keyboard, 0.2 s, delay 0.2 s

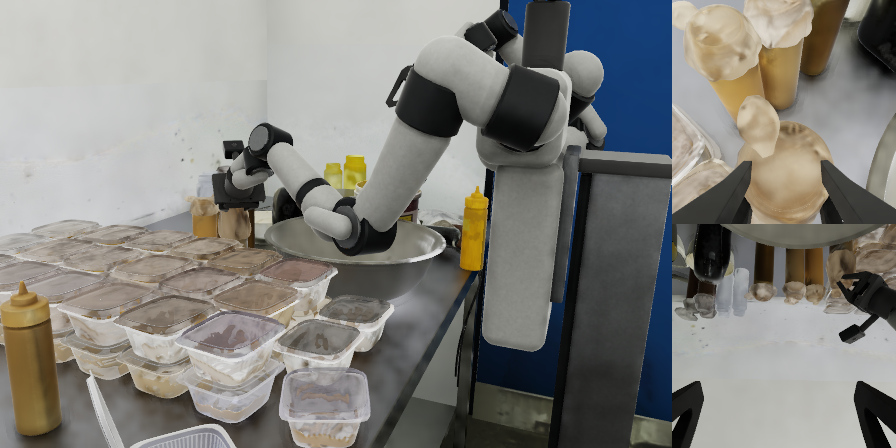R 130 68 1265, -71 62 33, -40 2 -92, 89. L -211 299 1263, -23 64 73, 95 0 30, 34. Camera 486, 0 25 97, 100 -2 0

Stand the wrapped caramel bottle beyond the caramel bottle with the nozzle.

L> a12 r49 s1 i1 q1 x34
